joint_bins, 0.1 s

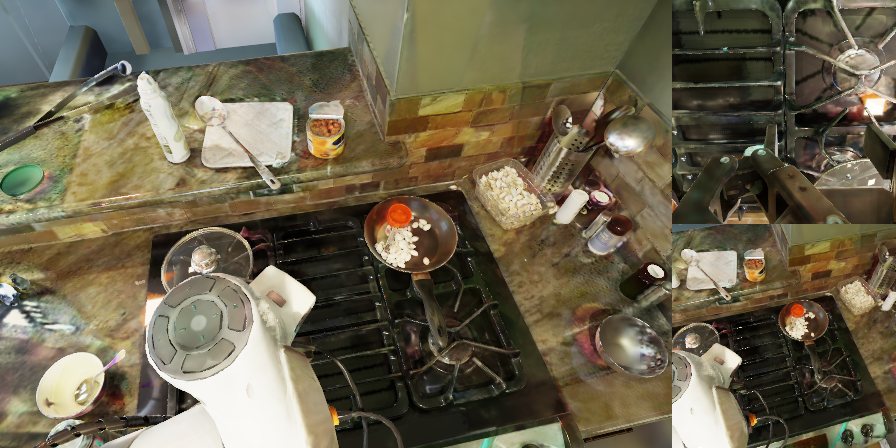R joints 7 -46 14 -158 7 126 15, 346 121 234, 22 1 -98, 1 100 1, 66. Camera 155 50 814, 58 -10 -81, -18 -98 0

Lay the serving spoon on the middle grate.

127 138 127 134 127 134 124 132
